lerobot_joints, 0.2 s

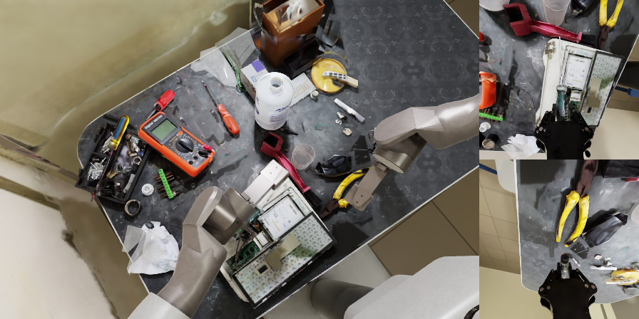R joints 121 28 -148 -122 43 47 40, 286 -232 71, -1 -30 -96, 95 30 -10, 16. L joints -87 50 102 -113 -52 68 -36, 333 148 76, -7 -14 -99, -96 -27 11, 30. Camera 261 194 985, 23 -13 -97, -53 -85 -1
{"right_j1.pos": 121.3, "right_j2.pos": 28.4, "right_j3.pos": -148.0, "right_j4.pos": -122.4, "right_j5.pos": 42.9, "right_j6.pos": 47.1, "right_j7.pos": 40.4, "right_grip.pos": 23, "left_j1.pos": -86.7, "left_j2.pos": 50.0, "left_j3.pos": 102.2, "left_j4.pos": -112.8, "left_j5.pos": -51.8, "left_j6.pos": 68.1, "left_j7.pos": -35.6, "left_grip.pos": 42}

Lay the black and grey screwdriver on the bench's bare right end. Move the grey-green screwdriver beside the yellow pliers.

{"right_j1.pos": 120.5, "right_j2.pos": 36.5, "right_j3.pos": -148.3, "right_j4.pos": -120.3, "right_j5.pos": 26.6, "right_j6.pos": 42.0, "right_j7.pos": 50.6, "right_grip.pos": 0, "left_j1.pos": -91.3, "left_j2.pos": 46.9, "left_j3.pos": 107.5, "left_j4.pos": -116.1, "left_j5.pos": -66.4, "left_j6.pos": 68.1, "left_j7.pos": -22.1, "left_grip.pos": 16}
